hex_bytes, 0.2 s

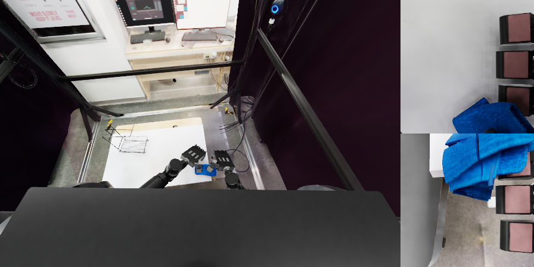R 71 988 297, -89 36 27, 45 75 49, 27, tips -20 93 160, -35 118 147, -39 139 124, -36 159 100. L -24 995 306, 77 57 -28, 19 -62 -76, 30, tips -21 -99 157, -33 -127 145, -39 -148 122, -39 -167 96. Base. Camera 1032, -1 86 51, 100 1 0

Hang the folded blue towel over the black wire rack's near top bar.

800800800800800800C4A80080080080080080080080080080080080080B7EF7F98097FF804C10800800800800800800800800800800800800800800800
